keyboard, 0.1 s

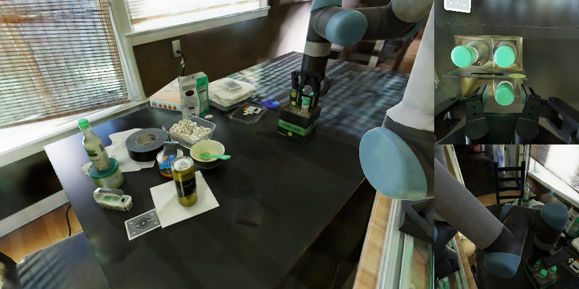R 296 364 732, 0 100 1, 69 0 -72, 46. Camera 526, -3 60 80, 100 4 0

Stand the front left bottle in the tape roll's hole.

> f1
